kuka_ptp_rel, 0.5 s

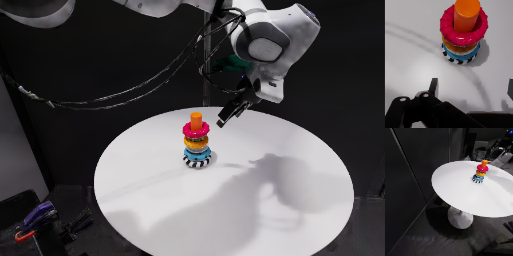R joints -8 47 -16 -69 39 97 54, 694 -100 206, -7 51 -86, 99 10 -2, 88. Camera 175 -494 537, 60 64 -48, 72 -69 -2

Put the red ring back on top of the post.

PTP_REL {A1 -0.07, A2 -0.14, A3 0.14, A4 -0.14, A5 -0.13, A6 0.03, A7 0.02}
